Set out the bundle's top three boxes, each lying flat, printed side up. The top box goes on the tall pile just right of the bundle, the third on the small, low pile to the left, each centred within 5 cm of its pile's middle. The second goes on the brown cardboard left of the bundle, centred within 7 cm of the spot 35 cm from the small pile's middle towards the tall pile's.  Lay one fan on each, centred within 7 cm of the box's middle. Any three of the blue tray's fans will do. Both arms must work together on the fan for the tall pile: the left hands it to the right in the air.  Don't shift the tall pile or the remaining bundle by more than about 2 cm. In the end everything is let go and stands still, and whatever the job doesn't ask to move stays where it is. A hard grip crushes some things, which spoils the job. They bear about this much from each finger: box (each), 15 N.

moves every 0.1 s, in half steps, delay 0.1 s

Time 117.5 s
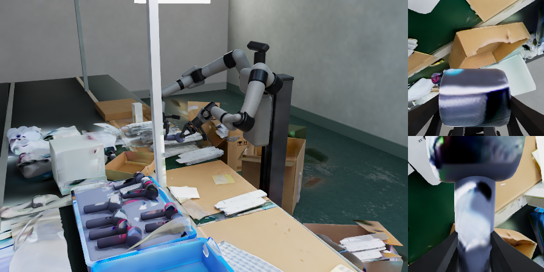C521 R449681716527590466496466406028e494604777 L469679716425563481497468405060e548634647

hold
L500500500500500500530
L500502500500500500530
L502502501500500500519
L503502503
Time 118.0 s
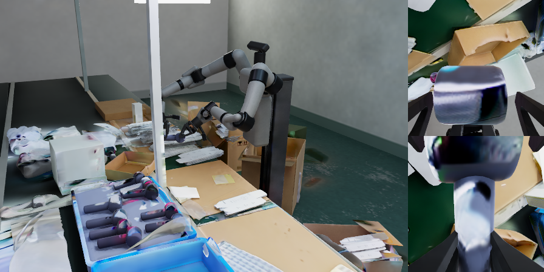C521 R449681716527590466496466406028e494604777 L468679716424563481497468405087e548634647

L513494505
L523486506
R488490521 L535478509
R478478543502498501500 L542476507
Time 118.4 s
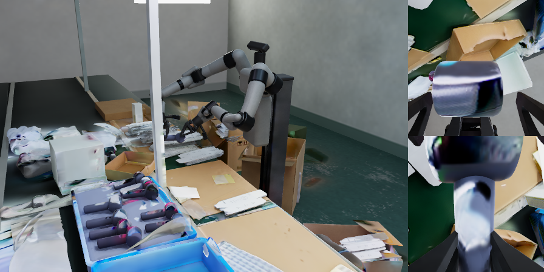C521 R449681716527590466497465406028e494604777 L470676716424562480498468405088e548633646

R479484573508494503500 L536484494
R493496595514488503500 L528490481503498499500
R501508618518482504500 L522500463
R506510628519480505500e511508547 L518504456505496498500e531472462
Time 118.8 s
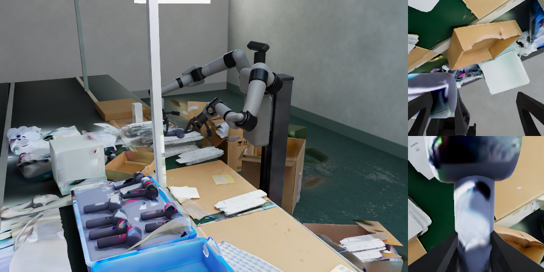C521 R448679731529592474506471404028e494603779 L476672714424562481498468405089e552631643

R511512628520482503500e511514551 L513510441509494499500e542466456
R516520623520480503500 L514508433510496502500
R512516596516484504500 L517512425509494499500
R506508570510488502500 L516512423509494499500
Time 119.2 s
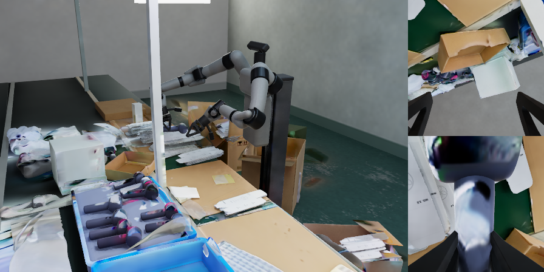C521 R450682756528596492521485403028e496604787 L479673702424563481501472404089e560625635

R505502551506490500500e502470501 L514510422511494500500
R500494547506490502500 L518514423511494500500
R497492548505490504500 L518514423511494500500
R501500560509488503500 L518514423511494500500e549444476
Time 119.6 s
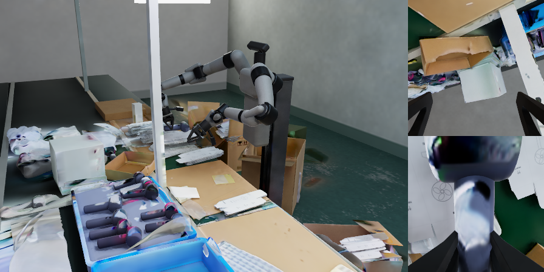C521 R452684767529596499527491404028e497602789 L480674688424563481505477403089e570619628

R506512564510490502500 L518512423511492500500e546440481
R507522556506492502500 L514508422510494502500
R509534544504494500500 L513512418509494499500
R508534535 L516512416509492499500
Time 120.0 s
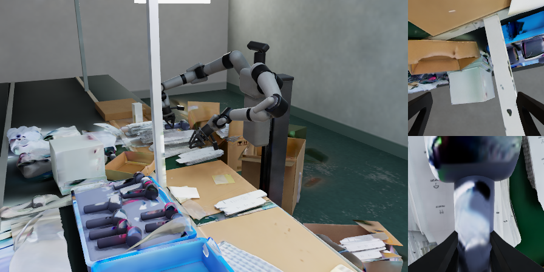C521 R451686778525596507535498406028e499602794 L483676675424563484509486401089e580608624

R503534520500498500500 L517514419511492500500
R503536516e500514496 L516516421511492500500
R503540514e496508488 L513518419509494499500
R495538513 L508516422509494499500
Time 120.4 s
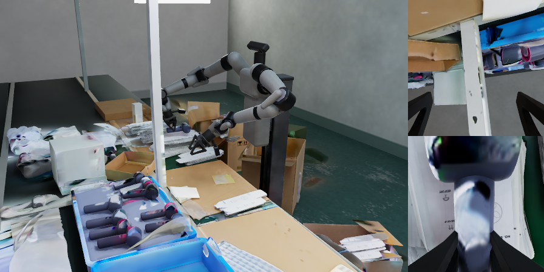C521 R454695785527596510537499407028e500607796 L484677656424564484514492401089e587600623

R488516498499500504534 L499516421508494501500
R493506491497500501534 L495516426508494501500
R498504495497500501523 L488520427509494499500
R496502499e495488490 L481520429509496499500
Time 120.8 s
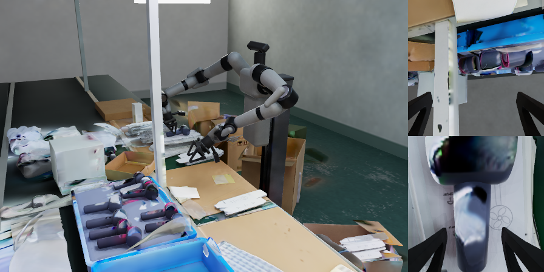C521 R453697786526596511537500407059e500608795 L483680640425564484518496402089e589598622

R496474499e498470495 L473520435506498500500
R489442496 L469522446506500500500
R485422484498498506500 L464526453507500498500
R492426486500498506500 L460526453507500498500
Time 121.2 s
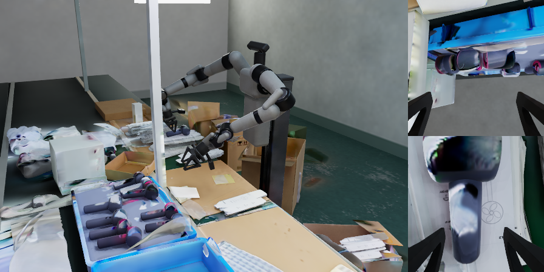C521 R452691784526596508536497407061e500604795 L476682625424563484520498402089e585602622

R505454470498496510516 L453526459
R508472454495494513516 L450526462
R511488423490490522509 L452530469
R514494403488488527500 L452530474e459558513
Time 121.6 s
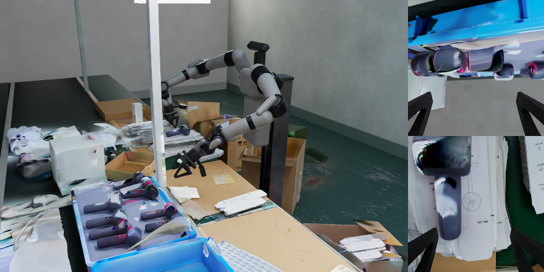C521 R454684778522597506539497408076e502595797 L467685614424563484521500402089e579608623

R520496388487486529500 L456536486e460558517
R519496384484486531500 L463542495
R524500383484488531500 L474544507504502495500
R526502384484488531500 L479534509
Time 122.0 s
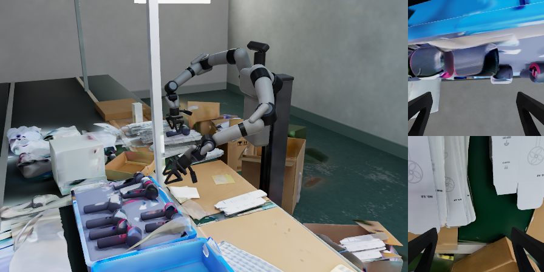C521 R459683751499600496551497414077e506588800 L457690608425564484521499402089e570618626

R529524391487488525500e495534507 L486514508
R529544398490490522500e487558500 L498508506
R534584425494496511500 L502506505
R541606441497496503500 L505506504
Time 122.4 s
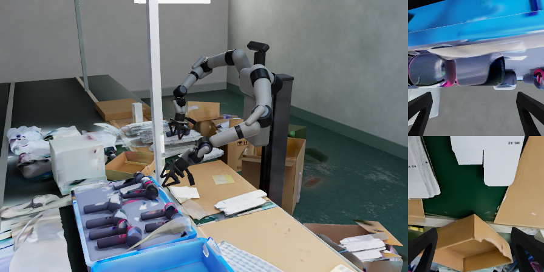C521 R463687730481597487557500418077e505594800 L455693608425564484520500402089e566621628

R531592456 L503506503
R520574475 L503504503e494486500
R508540490e498538493 Le494486500
R502518501e502520501 L497494501
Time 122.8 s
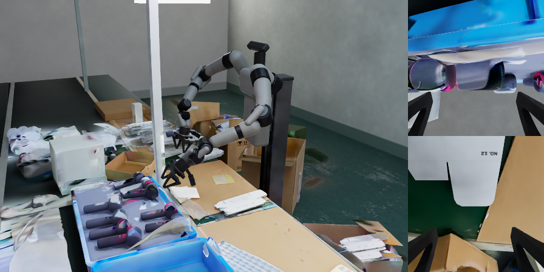C521 R468703721480597485559499419077e502606796 L456695609426566485520500402089e566620628

R503506503 L494490498
R508504503
R504502501
R504504501
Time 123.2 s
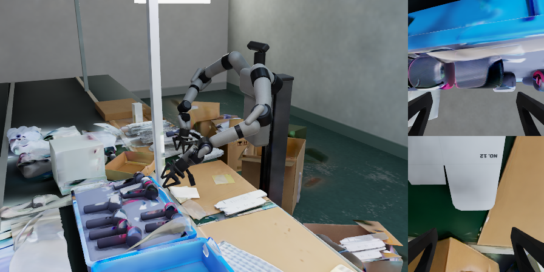C521 R468704721480597485558499419077e502608796 L455694608425565485520500402089e566620628

hold
R503502503
hold
hold
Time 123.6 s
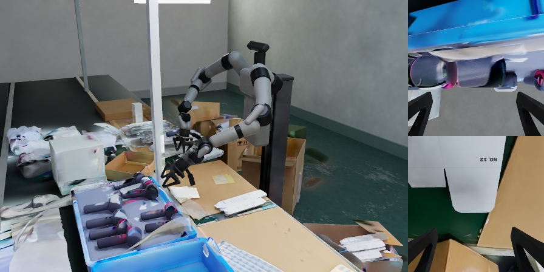C521 R469705721481597485558499419077e502608796 L455694609425565485520500402089e565620628

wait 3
R493524495 L487512489500496500500
R488546491 L474524478502490501500
R493558491 L464530482501492503500
R499554487 L461534496
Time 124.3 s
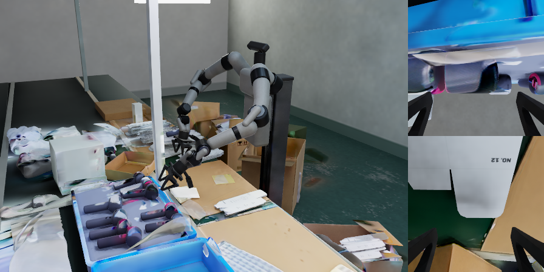C521 R467710722479597487559502419077e502611794 L452696605426564482524501403089e561622631

R496544488 L461536503
R496540492 L461532503e418504555
R500524496499502497495 L472516507500500500495e444494537
R500510496499502497495e504518501 L481496510500500500495
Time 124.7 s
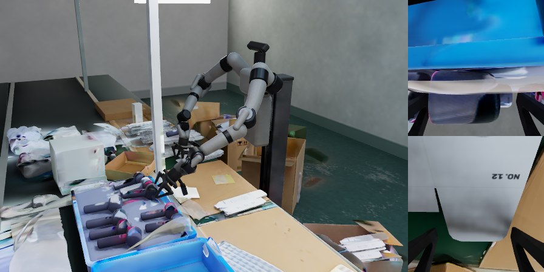C521 R467718721480597487559501419076e501617791 L447704602426565481526501403088e550626638

R498500495498502499494e505512504 L492492505499500502494
R504504500498500499494 L497498501498500499494
R508506501499500497494 L500502500498500499494
R506506502501500498494 L503504497499500497494
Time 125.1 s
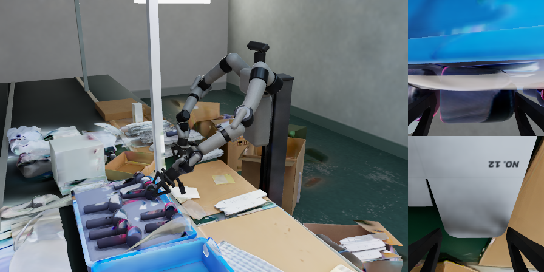C521 R465718720479597485558500419067e501619791 L444703604425564482525502403079e547626640

R503504503501500498494 L503502497499498497494
R502502501500500500494 L500500500500500500494
L501502498500500500494
L502502501500500500494
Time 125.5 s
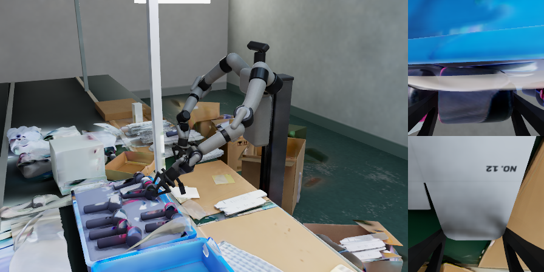C521 R466718720480597485558500419059e502619791 L444703604425564481525501403071e547625640

L499500502500500500494
L500500500500500500495
L501500498500500500495
R500488500 L504478500500500500507
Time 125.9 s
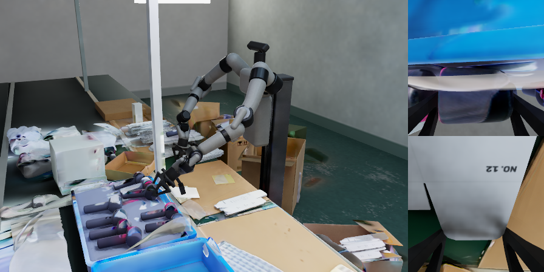C521 R466718720480597485558500419059e502619791 L444703604425564481525501403070e547626640

R500474500 L509456499
R498460499 L518428492
R494452500 L523410483e554436452
R494468500 L532414482e555434456
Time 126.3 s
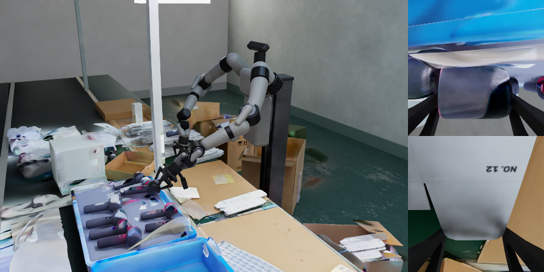C521 R467714720481597485558499418059e502617792 L448696606426565483524503403068e555620633

R497486501 L536422483
R500496500 L522454487
L507478488
L499494497
